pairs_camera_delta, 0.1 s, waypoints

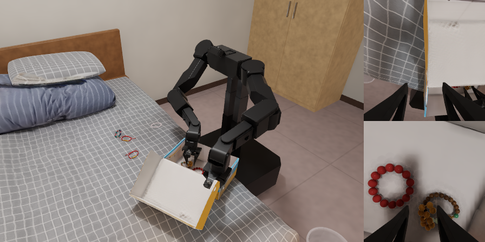R 50 238 1531, -8 96 28, -96 -15 23, 40. L 142 262 1140, -1 78 62, -86 -32 39, 50. Camera 1097, 0 -83 -56

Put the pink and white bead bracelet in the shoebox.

R: position x=-2 y=-61 z=-31 rotation rx=-0.2 ry=+0.2 rz=+0.2 grip=+1 | L: position x=+1 y=+0 z=+0 rotation rx=-0.3 ry=+0.1 rz=-0.5 grip=+1
